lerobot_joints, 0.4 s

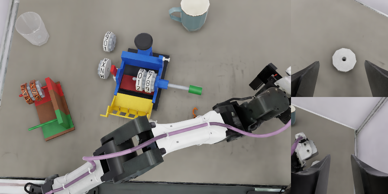R joints -50 27 48 -26 -55 -25, 215 -353 327, 99 9 -7, 11 -93 36, 39. L joints -68 139 108 11 -18 -5, 296 -302 97, 61 -72 -33, -76 -64 -1, 86. Camera 14 6 891, 31 8 -95, 3 -100 -7
{"right_j1.pos": -49.9, "right_j2.pos": 27.0, "right_j3.pos": 47.7, "right_j4.pos": -26.0, "right_j5.pos": -54.6, "right_j6.pos": -25.5, "right_grip.pos": 43, "left_j1.pos": -67.8, "left_j2.pos": 139.4, "left_j3.pos": 108.3, "left_j4.pos": 11.4, "left_j5.pos": -17.8, "left_j6.pos": -5.2, "left_grip.pos": 93}

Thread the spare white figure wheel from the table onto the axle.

{"right_j1.pos": -49.9, "right_j2.pos": 27.0, "right_j3.pos": 47.7, "right_j4.pos": -26.0, "right_j5.pos": -54.6, "right_j6.pos": -25.5, "right_grip.pos": 43, "left_j1.pos": -68.2, "left_j2.pos": 141.3, "left_j3.pos": 105.6, "left_j4.pos": 18.3, "left_j5.pos": -18.9, "left_j6.pos": -4.8, "left_grip.pos": 93}
